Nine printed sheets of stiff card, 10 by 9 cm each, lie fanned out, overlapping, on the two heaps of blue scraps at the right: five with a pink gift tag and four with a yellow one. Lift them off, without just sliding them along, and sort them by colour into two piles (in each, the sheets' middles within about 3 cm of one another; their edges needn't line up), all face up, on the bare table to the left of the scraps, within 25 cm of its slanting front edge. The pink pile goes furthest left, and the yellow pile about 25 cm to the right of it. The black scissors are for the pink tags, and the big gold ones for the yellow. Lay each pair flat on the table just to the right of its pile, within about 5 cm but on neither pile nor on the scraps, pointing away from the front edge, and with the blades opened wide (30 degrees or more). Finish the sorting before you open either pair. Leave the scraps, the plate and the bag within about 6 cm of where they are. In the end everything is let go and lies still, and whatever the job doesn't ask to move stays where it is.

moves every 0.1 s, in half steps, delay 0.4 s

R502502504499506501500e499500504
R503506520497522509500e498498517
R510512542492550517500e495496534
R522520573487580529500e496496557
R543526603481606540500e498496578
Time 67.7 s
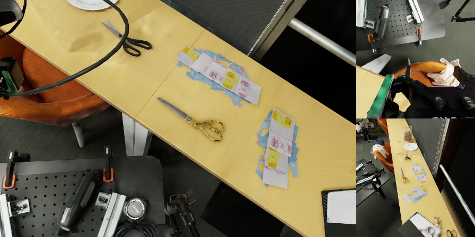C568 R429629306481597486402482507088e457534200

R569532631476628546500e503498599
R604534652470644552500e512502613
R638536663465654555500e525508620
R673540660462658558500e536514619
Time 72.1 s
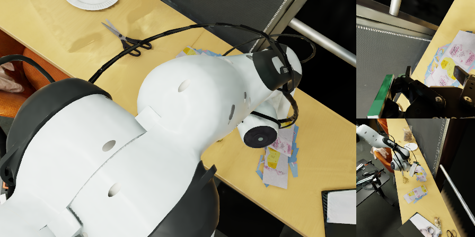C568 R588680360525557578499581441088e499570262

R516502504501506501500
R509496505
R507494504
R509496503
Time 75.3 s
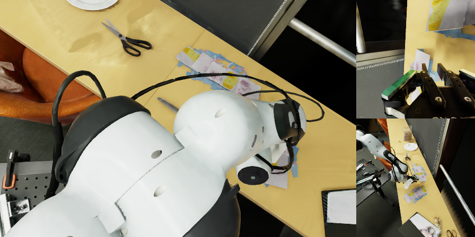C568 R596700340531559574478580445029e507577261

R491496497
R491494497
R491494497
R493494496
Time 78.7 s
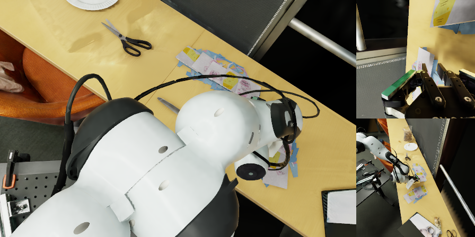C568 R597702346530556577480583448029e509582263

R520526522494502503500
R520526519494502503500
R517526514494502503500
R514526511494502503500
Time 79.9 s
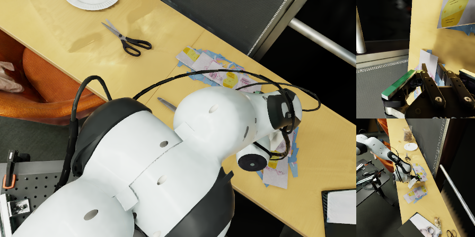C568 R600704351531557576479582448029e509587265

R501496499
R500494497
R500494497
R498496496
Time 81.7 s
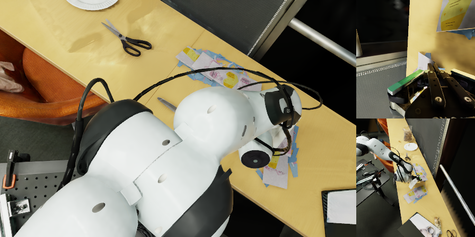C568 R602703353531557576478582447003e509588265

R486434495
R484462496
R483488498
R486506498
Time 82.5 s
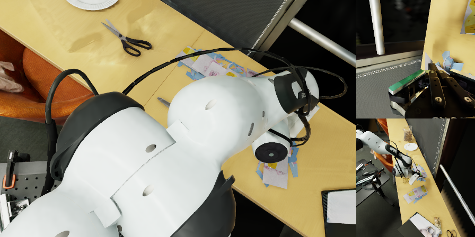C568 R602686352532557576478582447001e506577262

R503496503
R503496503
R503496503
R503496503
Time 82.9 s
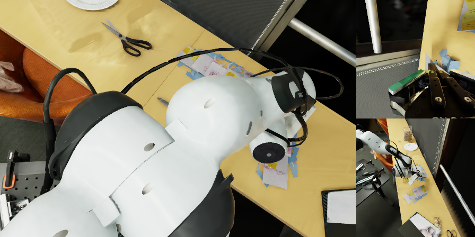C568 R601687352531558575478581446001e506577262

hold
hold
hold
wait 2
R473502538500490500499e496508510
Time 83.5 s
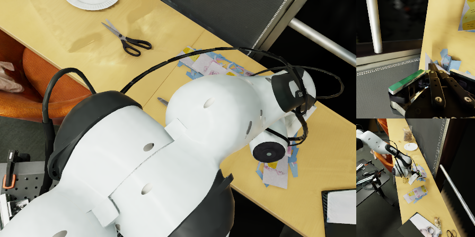C568 R601687352531558575478581446001e505577262

R388510631504466498499e477522536
R253518751508432500499e444544571
R279522720507442498499e450544568
R349530646501462499499e462542555
R262540686506442497499e443562570
R327534634507454498499e465554549
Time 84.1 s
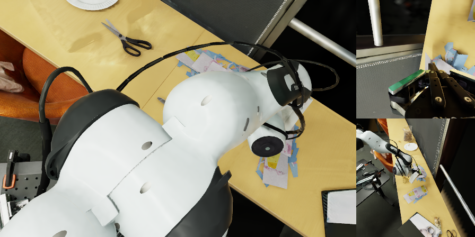C568 R593685361524557579483582446001e504577264

R155538706513422501499e423578576
R232536651508440500499e438568560
R316532602506460500499e456556544
R201536614510440501499e427572555
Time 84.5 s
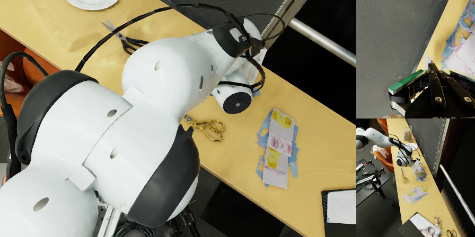C568 R552686394497554584501584446001e493581274

R276528580510452501499e450560538
R118530591513424504499e407578552
R216530560509444503499e426568540
R135532541511430505499e401578541
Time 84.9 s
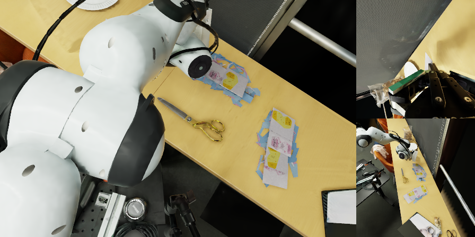C568 R514689413474552581515585450001e484587281

R257530522507452504499e432564529
R237526502509448505499e429568523
R295524494507460507499e445560517
R364518496507472507499e466550512
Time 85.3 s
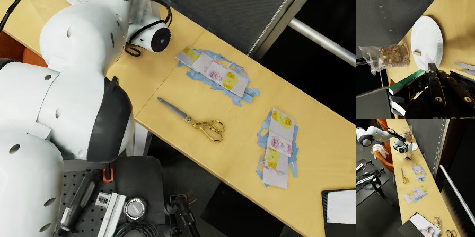C568 R464689424448548571529588462001e473593286

R436520501503486506499
R487518505503492506499
R507516504503496506499
R509516503502496504499
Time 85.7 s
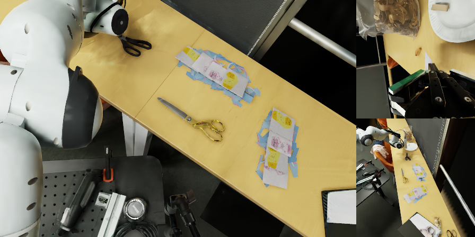C568 R421691424431545556536589473001e461598289

R503518500502496504499
R500516500
R499514501
R497508503
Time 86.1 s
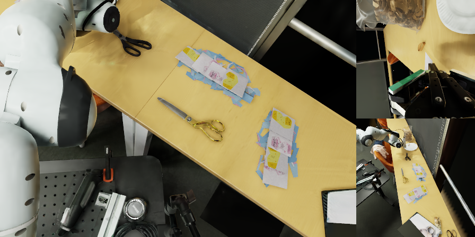C568 R420691424429544555536590474001e460600290

hold
hold
R499496499
R497496497
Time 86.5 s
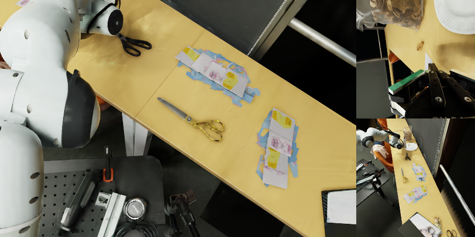C568 R420693424428543554535590475001e460602290

R498498496
R498498496
hold
hold
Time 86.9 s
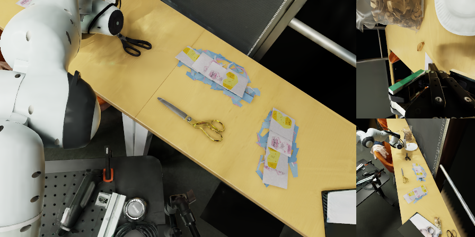C568 R420693425428543554535590475001e460604290

hold
R501498496
R500514497
R500530497
R500544497
R501558499
R500558503
R500550508
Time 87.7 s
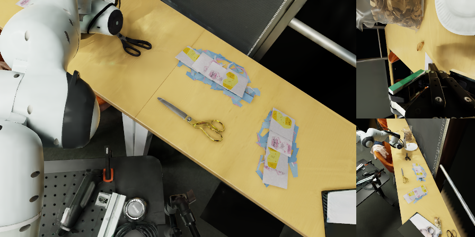C568 R420694424428543554536590476001e460604290

R499536513
R500524514
R499514513503502503528
R499510513503502503528
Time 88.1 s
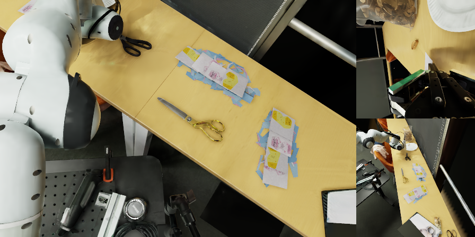C568 R420700423428544553536590475001e460606290

R499508513503502503527
R499508513503502503513
R500508511
R499508510
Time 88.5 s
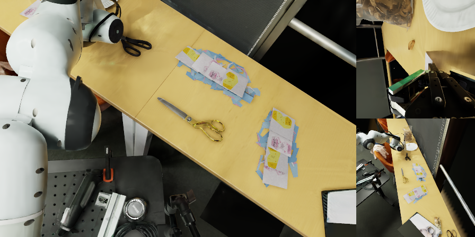C568 R420703423428544553536590475008e460609291

R499506507
R497502506
R499498504
R497494503
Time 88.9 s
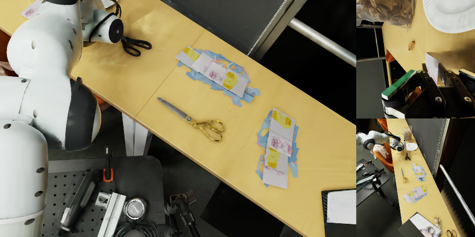C568 R420703423428544554536590475029e460610291

R499494501
R511494491
R523496481
R535496472
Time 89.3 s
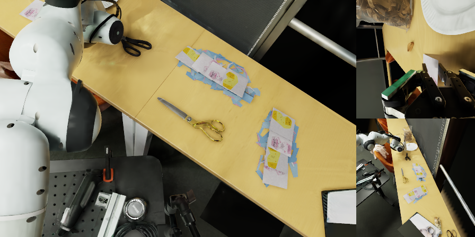C568 R420704424428543554536590476029e460612291

R544494462
R544474459
R538452456
R528428458
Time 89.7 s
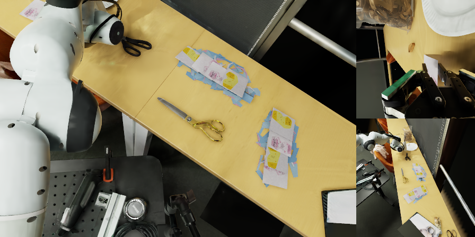C568 R421704425428543555535590476029e460612291

R520412458
R512430461
R506454462494498497500
R502478463493498499500
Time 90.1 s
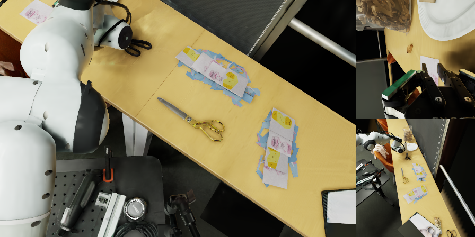C568 R427703423428542556534591477029e463609290

R503494465493498499500
R505500469
R506498473
R506496476
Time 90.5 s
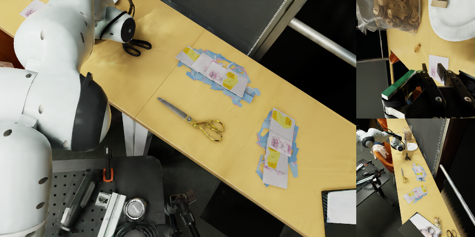C568 R429693422428541556535591477029e465600289

R502498477
R499504480
R495510485
R497510492
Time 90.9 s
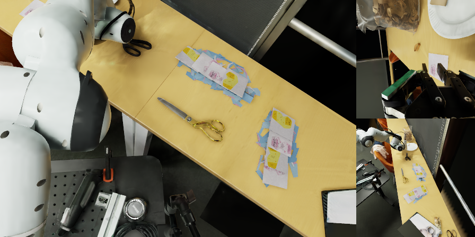C568 R429693421428542555535591476029e465598289

R499510499
R500506503
R500502506
R500502506
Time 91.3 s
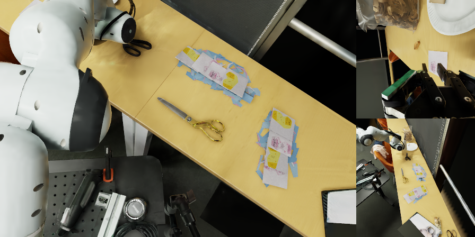C568 R429692418428543554535590475029e465595288

R500502506
R500502506
R500502506
R500500506
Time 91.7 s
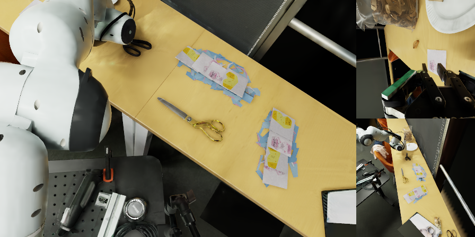C568 R429693417428543554535590475029e465595288

R500502506
R500502506
R500504506
R499504504
R500506503
R499504501
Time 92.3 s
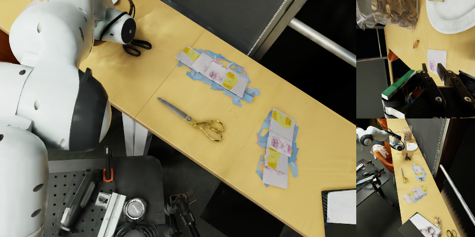C568 R429693417428543554536590475029e465595288

hold
hold
hold
hold
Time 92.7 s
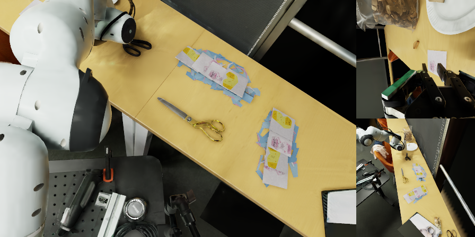C568 R429693418428543554536590475029e465596288

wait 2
R540500502500508500500e513492495
R646500500499530499500e545476487
R799502482496560499500e591450468
R771500478497554500500e581450469
R874496421496574499500e610422444
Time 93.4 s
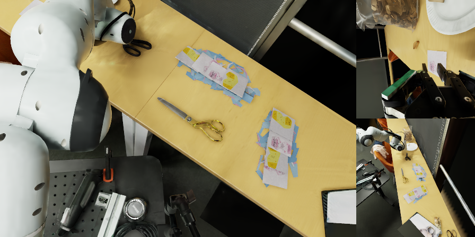C568 R429693418428543554535590475029e468596288

R758488424496554499500e574426454
R854490355490578496500e591402426
R744488378489558498500e556414440
R835492293483584495500e577398413
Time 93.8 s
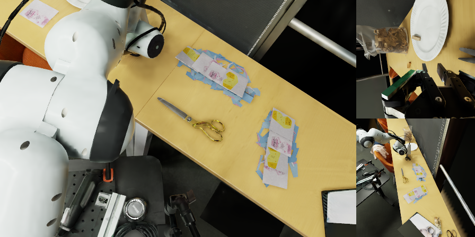C568 R471696418445544571527590466029e478594285

R731488333486562498500e547414432
R791494249481580496500e559402405
R691490306486558500500e535420428
R717494243483572501500e538414410
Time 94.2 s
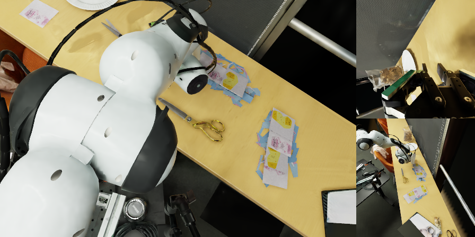C568 R520697402473546584514589456029e493587276

R634488311486550500500e518430434
R633490282484556502500e516428427
R598486314487546502500e505436439
R555484365489534500500e496446458
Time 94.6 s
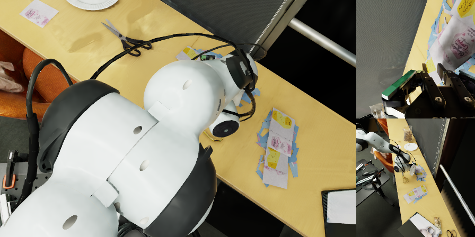C568 R561699373503552586497586449029e503579266

R519482419493520499500
R492482459494510500500
R482484478494506500500
R484484479494506500500
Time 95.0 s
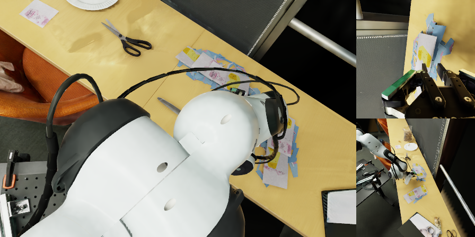C568 R580700349520556581485583447029e508575258

R488484478494506500500
R489484479496506499500
R492486485
R497492489
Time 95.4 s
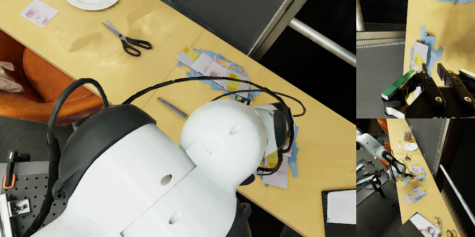C568 R582699344523556579482583446029e508572255

R501498493
R504504498
R506506503
R504506504
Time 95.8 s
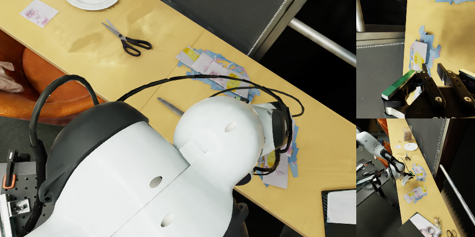C568 R580697342525558578481582445029e507570255

R503506506
R503506506
R503506506
R503506506
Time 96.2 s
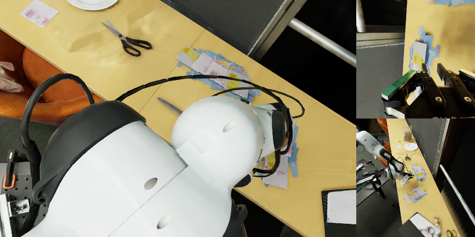C568 R580697341526558577481581445029e506569255

R504506504
R504506504
R509514514
R513524524
R517532532
R515538536
R517540538
R518540536
R521528536
R522518538
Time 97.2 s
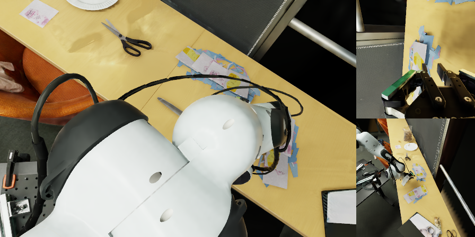C568 R581700344525558578482582445029e507572257

R522510538
R520506538
R515504528
R512504522
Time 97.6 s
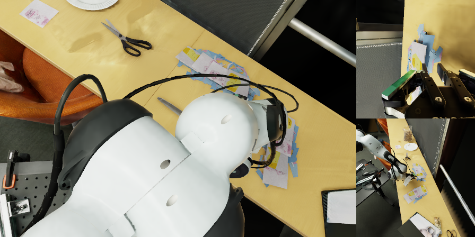C568 R582704349525557579483582446029e509578260

R512506519
R513504518
R512506519
R510506515
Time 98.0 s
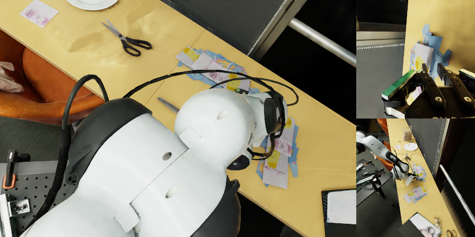C568 R584704354526556579484583446029e509581262

R509506517496500504500
R509506517496500504500
R509506514496500504500
R507506510496500504500
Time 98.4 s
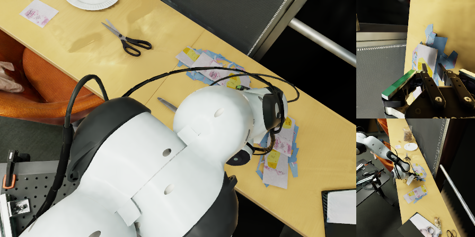C568 R585704356526556579483583447029e509583263

R504506504496500504500
R504504501496500504500
R503504500496500504500
R503504500496500504500
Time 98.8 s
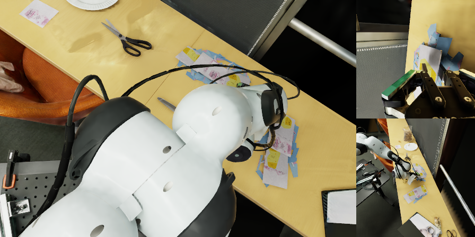C568 R586704359526556579484583447029e509585264

hold
hold
hold
R500498500499500501471
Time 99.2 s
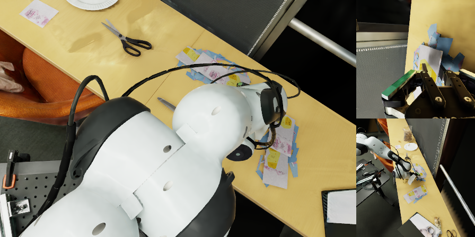C568 R586705359526556579483583446029e509585264

R501494499500500500471
R504472501500500500472
R506450503500500500489
R500432497500500500493
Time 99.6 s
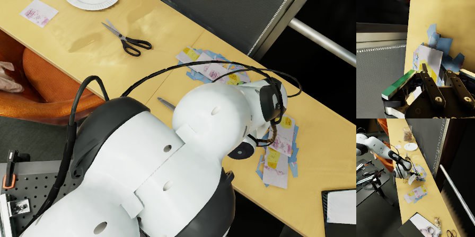C568 R586705359525558578482582445028e509585264

R495420490499502501495
R491412483
R485400483
R481420482
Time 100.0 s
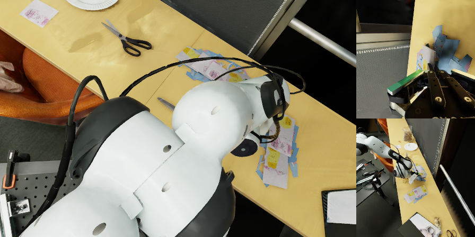C568 R588701361525557578483582446004e509585264

R478444479
R477470478
R477488478
R481492479
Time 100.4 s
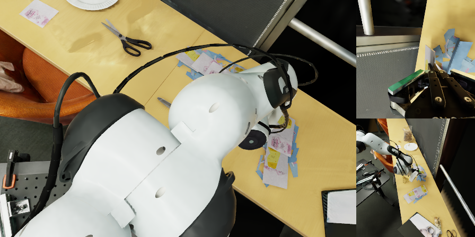C568 R590689362526558577482582445003e507580263

R483488484
R485486486
R488486489
R490490493
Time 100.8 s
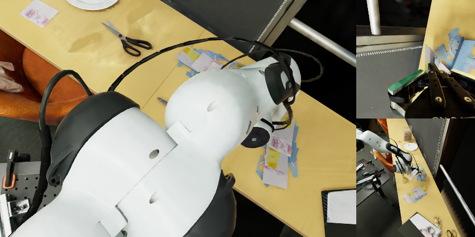C568 R589687361526558577482581445003e506576261

R494496497
hold
R500504503
R503506503
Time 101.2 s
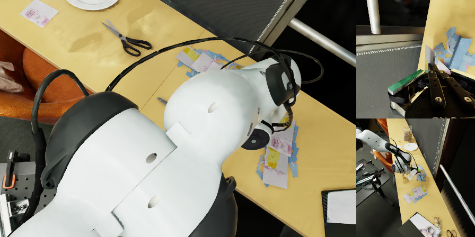C568 R588685360526558577481581445003e505574260

R504504504
R506504503
R506504503
R506504503
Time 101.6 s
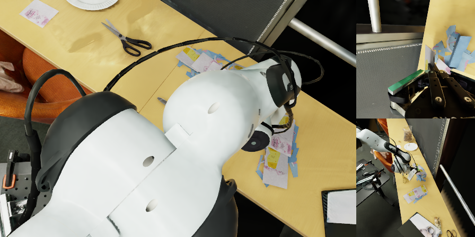C568 R587685359525558578481581445003e505573260

R506504503
R504504504
R473506511501490499497
R444508519503480500497
R420510521503474500497
R403510519503470503497
